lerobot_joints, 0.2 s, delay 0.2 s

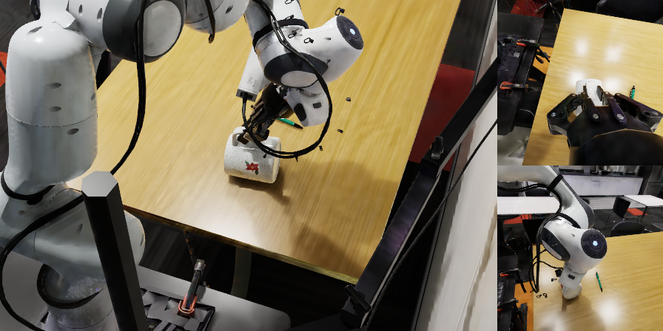R joints -3 16 -23 -125 38 116 31, 472 -110 124, -4 55 -84, 99 12 3, 30. Camera -474 -453 1120, 64 23 -74, 33 -94 0
{"j1.pos": -3.4, "j2.pos": 16.1, "j3.pos": -23.0, "j4.pos": -125.2, "j5.pos": 37.9, "j6.pos": 115.8, "j7.pos": 31.0, "grip.pos": 34}

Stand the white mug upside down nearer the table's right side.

{"j1.pos": -6.9, "j2.pos": 23.6, "j3.pos": -21.6, "j4.pos": -118.2, "j5.pos": 41.6, "j6.pos": 108.7, "j7.pos": 29.1, "grip.pos": 34}
